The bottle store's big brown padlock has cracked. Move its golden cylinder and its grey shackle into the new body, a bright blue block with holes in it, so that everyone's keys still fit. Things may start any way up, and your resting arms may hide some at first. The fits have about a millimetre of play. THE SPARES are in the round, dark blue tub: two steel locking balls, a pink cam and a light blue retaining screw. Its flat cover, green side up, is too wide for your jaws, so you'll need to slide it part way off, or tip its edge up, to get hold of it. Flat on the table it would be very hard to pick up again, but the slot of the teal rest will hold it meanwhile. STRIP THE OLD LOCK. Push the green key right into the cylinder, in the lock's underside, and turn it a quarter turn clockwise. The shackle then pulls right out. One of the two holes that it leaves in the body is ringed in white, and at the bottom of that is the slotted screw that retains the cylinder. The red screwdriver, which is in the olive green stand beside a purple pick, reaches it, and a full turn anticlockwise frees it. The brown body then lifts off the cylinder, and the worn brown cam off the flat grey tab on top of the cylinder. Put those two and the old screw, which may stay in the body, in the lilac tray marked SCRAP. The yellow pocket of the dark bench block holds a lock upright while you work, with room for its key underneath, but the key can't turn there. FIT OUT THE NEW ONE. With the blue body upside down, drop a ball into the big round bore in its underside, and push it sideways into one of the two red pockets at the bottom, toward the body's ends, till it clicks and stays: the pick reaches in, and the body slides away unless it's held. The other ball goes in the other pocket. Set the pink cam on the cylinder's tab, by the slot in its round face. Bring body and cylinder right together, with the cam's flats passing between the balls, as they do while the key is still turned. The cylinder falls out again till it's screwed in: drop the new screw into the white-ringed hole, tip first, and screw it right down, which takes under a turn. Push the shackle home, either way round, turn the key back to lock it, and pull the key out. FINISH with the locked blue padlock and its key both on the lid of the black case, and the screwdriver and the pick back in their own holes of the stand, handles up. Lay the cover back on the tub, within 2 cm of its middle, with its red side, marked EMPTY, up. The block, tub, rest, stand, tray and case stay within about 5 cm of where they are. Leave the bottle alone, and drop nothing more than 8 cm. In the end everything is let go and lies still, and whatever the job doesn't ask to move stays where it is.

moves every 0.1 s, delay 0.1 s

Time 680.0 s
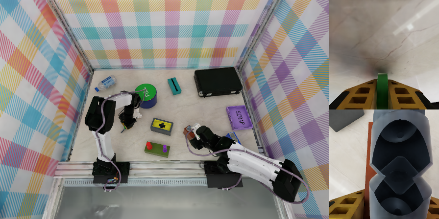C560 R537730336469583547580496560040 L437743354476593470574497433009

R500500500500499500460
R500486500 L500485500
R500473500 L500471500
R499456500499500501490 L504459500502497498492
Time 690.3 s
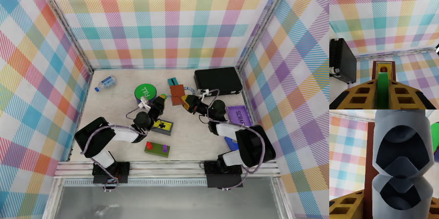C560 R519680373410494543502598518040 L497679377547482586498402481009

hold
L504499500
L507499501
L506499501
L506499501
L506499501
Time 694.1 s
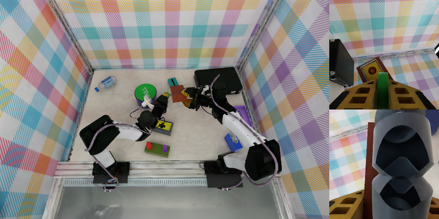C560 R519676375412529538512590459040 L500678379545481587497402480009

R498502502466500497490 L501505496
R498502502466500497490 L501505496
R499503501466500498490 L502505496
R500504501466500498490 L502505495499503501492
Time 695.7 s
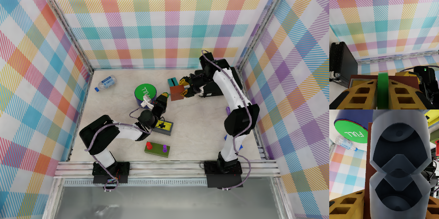C560 R517677380421561495520519404040 L500680380544483588500402482009

R502503494484503503490 L502498492501503498492
R502503496486503504490 L501497493501502498492
R500502495488502504490 L501496495
R500499496491501504490 L501494497
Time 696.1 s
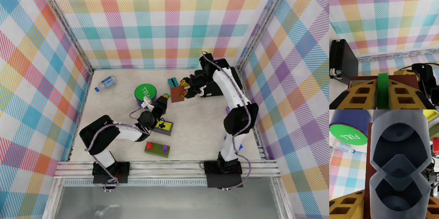C560 R518678379420560491519511402040 L500681379545484588500402482009

R499498497494500503490 L501494498
R499498498497500502490 L500494499
R499499498 L500494499
R500500498 L500495499
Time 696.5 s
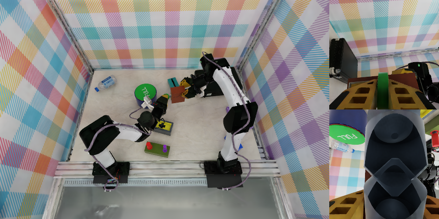C560 R518678379419557489518506402040 L500680378546483587499402482009

R500500498 L500496499
L500496499
L500496500
L500496500
L500497500
L500497500
L500497500
L500497500
L500497500
L500497500
L500497500
L500497500500500499540
L500497500500501499540
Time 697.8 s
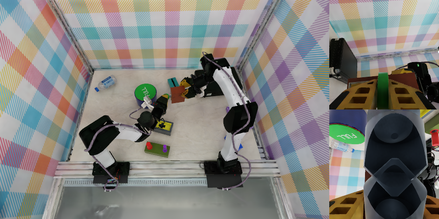C560 R518677379418557489518507402040 L502680377548483586498402481020

R501502499 L496498503500498499531
R502503497 L486503513498492500505
R501503496 L485505514498491501500
R501503496 L485506514498491501500
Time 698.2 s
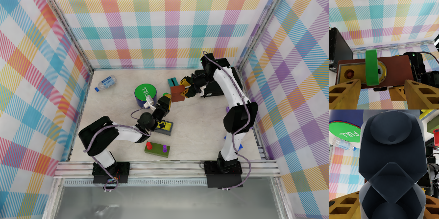C560 R518677380418556490517508402040 L504678374553480583496402479051

R501503496 L486506514498492501500
R501503496 L487506512498492501500
R501503496 L481508498498493501500
R502503497 L477510483498494501500
R502503497 L474512468498495503500
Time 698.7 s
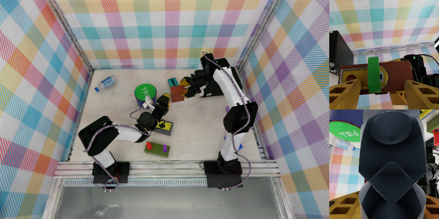C560 R517677380418556490518508402040 L501680374550482585498402481051

R502503498 L475506461500496503500
R502502498 L481501467501496503500
R499503496504496498490 L486504470502495511500
R497505493508492498490 L490508470501495520500
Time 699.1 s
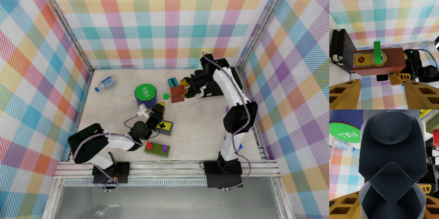C560 R517678379418556489518508402040 L496679362551482584498402481051

R494508489513487497490 L492515468501495528500
R493510487517484496490 L492522470501494533500
R493509487520483496490 L491532475500493537500
R495507488522482497490 L491539477500493540500
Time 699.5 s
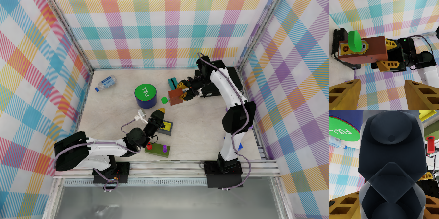C560 R514681375421559483532517407040 L497676350554488583514404477051

R496505490524481498490 L489538479501494541500
R497504492526481498490 L487536479502494541500
R498505493527481498490 L486533480503495540500
R498506494527481498490 L485529481504495539500
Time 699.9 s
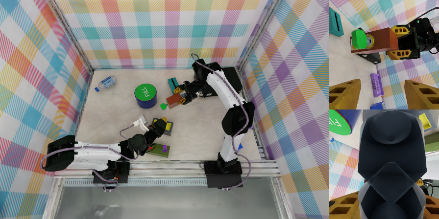C560 R512684371426563479549531419040 L496684342555505583543413476051

R498505496528481498490 L484525483505495538500
R498505499528480498490 L483522484506496537500
R499505500528480498490 L480523484507496536500
R499505501528480498490 L477523485508497536500
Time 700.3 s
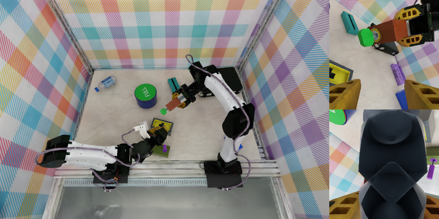C560 R510686368430568478564545437040 L495690334553518583566430473051

R500505501529481498490 L474522486510498536500
R500505501529481499490 L473520487511498535500
R499504502529480499490 L471519488512499535500
R499503504530480499490 L470518490513499534500
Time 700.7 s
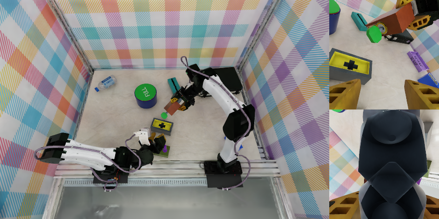C560 R509688365435573479574554460040 L491697327550529582582454466051

R498503506530480499490 L468517492514500533500
R499503506530480498490 L467516493514500532500
R499503507530480498490 L468513496514500529500
R498503508531480499490 L470510499514499526500
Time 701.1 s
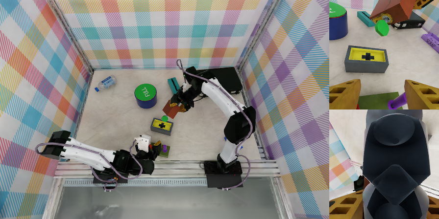C560 R507690362439577481580559487040 L486703322547536581588480458051

R498502509531480499490 L476505503513498520500
R497502510531480499490 L483500505511497514500
R496501511531481499490 L488495506509497508500
R496501512531481499490 L491494506508497506500
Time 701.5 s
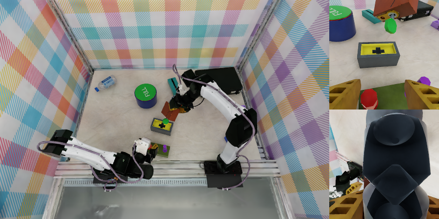C560 R506692360443581484580559514040 L482706322543538582590492457051

R496500512531481499490 L492493505508497505500
R495500513532480499490 L493493505508497505500
R494500514532480500490 L494494504507498504500
R493499514532480500490 L495496504506499503500
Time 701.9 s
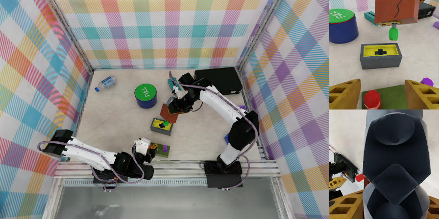C560 R505695357447584488575553540040 L481705322541536584591496458051

R492499515532481500490 L496497503504499502500
R491498515533481500490 L498499501
R490498515533481500490
R489497516533481501490
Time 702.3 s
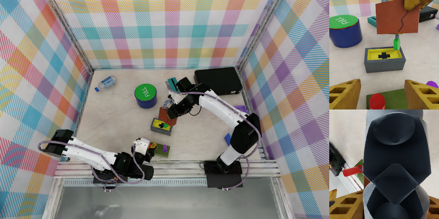C560 R503697353450586493564543564040 L480704323539533586591499459051

R488497517533481501490
R487497517534481502490
R486496516534481502490
R485495516534481503490
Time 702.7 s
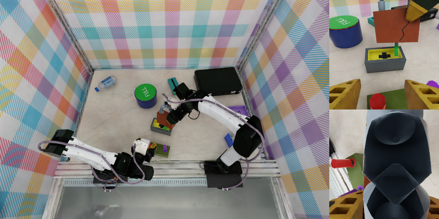C560 R501701349451587498548529583040 L480705323539533586591499459051

R484494516534482503490
R483494517534482504490
R485490520529488504490
R487490524524494505490
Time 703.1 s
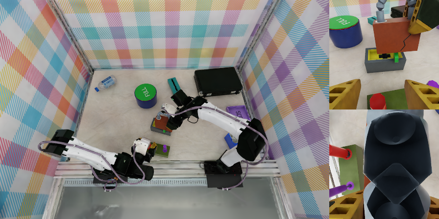C560 R499704345451587503529513595040 L480705323539533586591499459051

R490493527519498504490
R491496526517500504490
R492498524516501504490
R493500523515502503490
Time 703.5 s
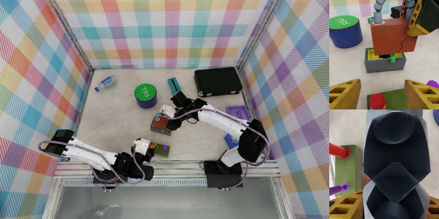C560 R498704346448585506525508597040 L480705323539533586591499459051

R494503522514502502490
R495504522513502501490
R497503521511503500490
R498503520510503499490
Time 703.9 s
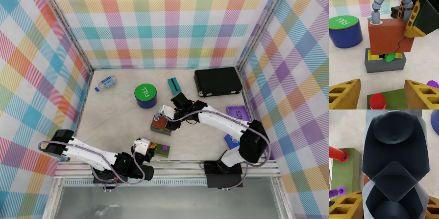C560 R497705346446584508523506597040 L480705323539533586591499459051

R498503520510503499490
R498503520510503499490
R498503520510504499490
R498503520509504499490
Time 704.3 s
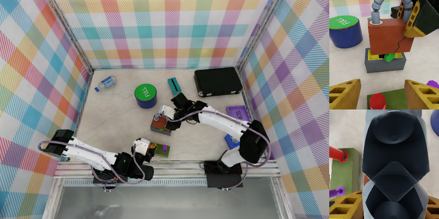C560 R497705346445583509522505597040 L480705323539533586591499459051

R499503518508504498490
R500502516507504498490
R500502512505503498490
R500502507
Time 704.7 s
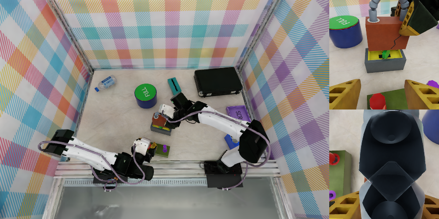C560 R497706351448584516526497597040 L480705323539533586591499459051

R499499502
R496492499500499504490
R496492498500499503490
R496492498500499503490
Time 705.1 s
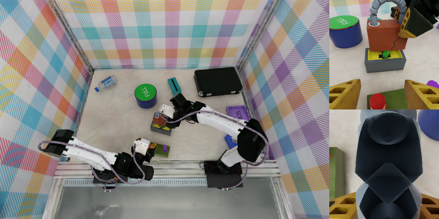C560 R497708351449585517526496596040 L480705323539534586591499459051

R497492499500499503490
R497493499500499503490
R497493499500499503490
R497493498500499503490
R497493499
R497493499
R498493500
R498494500
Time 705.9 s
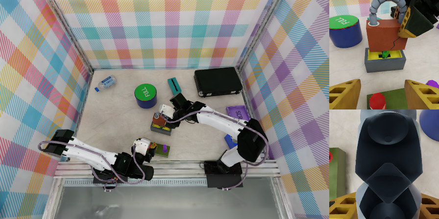C560 R497707351449584516526497597040 L480705323539534586591499459051

R498494501
R499496501
R499497501
R499498501
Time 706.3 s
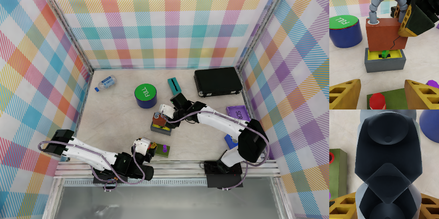C560 R497706351448584516525497597040 L480705323539534586591499459051

R499498501
R499498502
R499498501
R498501503499501499490
R497503505498502497490
R496504506498503496490
R498507504497503495490
R502515501495502494490
R504519498495502493490
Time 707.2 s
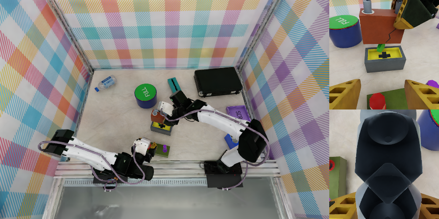C560 R494702353445581519526496596040 L480705323539534586591499459051

R505519498495502493490
R505518498495502493490
R505518498495502493490
R505516498496502494490
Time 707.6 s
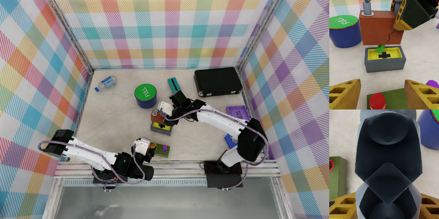C560 R495704353447583517527497596040 L480705323539534586591499459051

R505510498498501495490
R503504499
R501502500
hold
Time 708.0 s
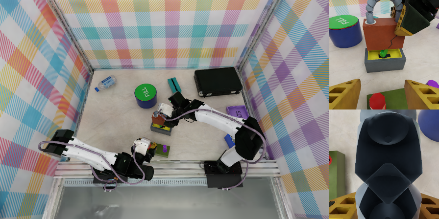C560 R496707352450585516528498596040 L480705323539534586591499459051

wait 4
R500499498
R500499497500499501490
R500499497
R500499498
R500499498
R500499498
R500499498
R500499498
R500499498
R500499498
R500499498
R500499498
R500499498
R500499498
R500499498
R500504499
R501509499
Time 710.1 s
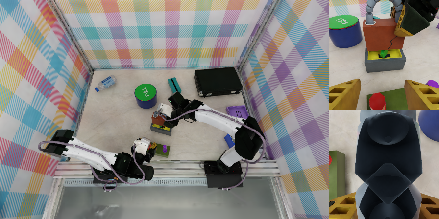C560 R496707352451585516527498596040 L480705323539534586591499459051

R500514500
R500516501
R501520501
R501524501
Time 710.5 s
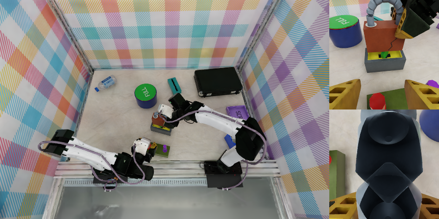C560 R496708351448584517527497596040 L480705323539534586591499459051

R501524501
R501527501
R501529501497500497490
R501531501497500497490
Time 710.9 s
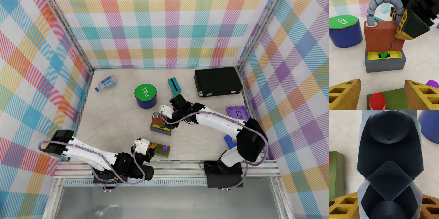C560 R495708351447583518527496596040 L480705323539534586591499459051

R502534501497500496490
R502537500496500496490
R502538500495500495490
R503538499495500495490
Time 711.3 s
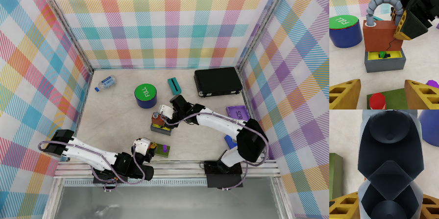C560 R495709352445581520527495596040 L480705323539534586591499459051

R503537499495500494490
R503537499494500494490
R503537499494500494490
R503537499494500494490
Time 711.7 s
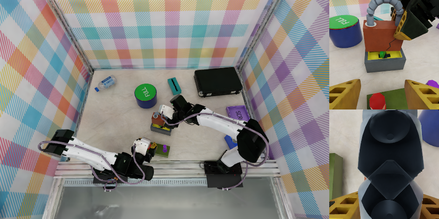C560 R495709352445581520527495596040 L480705323539534586591499459051

R503537499494500494490
R503537499494500494490
R503537499494500494490
R503537499494500494490
R503537499494500494490
R503537499494500493490
R503537499494500493490
R503537499495500493490
R500500500500500500490
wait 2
R500502500
R502501499497500496490
R504500497495499493490
R504500497495499493490
R503501499496500495490
R501504500497500496490
R500504501498500497490
